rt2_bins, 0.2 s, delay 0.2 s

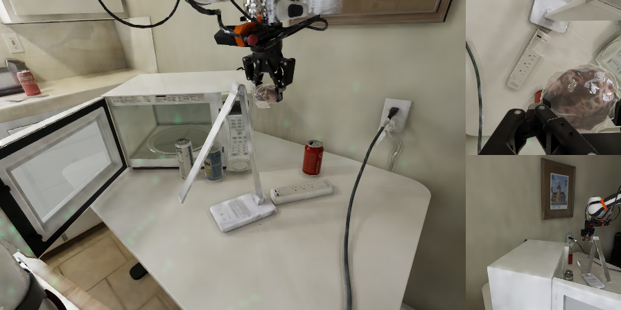R 586 -193 339, 12 -4 -99, 31 95 1, 60. Camera 12 -407 519, 75 43 -50, 47 -88 -5

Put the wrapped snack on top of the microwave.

0 156 164 132 127 129 142 80
